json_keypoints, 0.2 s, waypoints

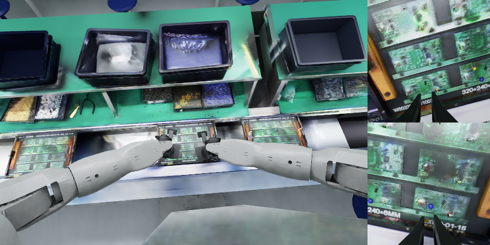R 355 -62 31, 8 10 -99, 14 -99 -8, 11. L 377 99 45, 6 -10 -99, -26 -96 8, 12. Base. Head -6 68. Camera 166 53 944, 38 -3 -92, -9 -100 0
{"right": {"points": [345.7, -73.4, 149.8, 352.9, -46.9, 32.0, 357.2, -77.2, 29.5]}, "left": {"points": [369.9, 110.8, 163.9, 372.6, 83.3, 46.0, 381.2, 114.5, 43.4]}, "base": [0.0, 0.0, 0.000], "head": [-0.099, 1.185]}

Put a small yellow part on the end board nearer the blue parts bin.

{"right": {"points": [346.1, -74.9, 146.3, 353.4, -52.0, 28.3, 356.2, -71.7, 26.3]}, "left": {"points": [369.9, 110.8, 163.9, 372.6, 83.5, 46.0, 381.1, 114.2, 43.4]}}
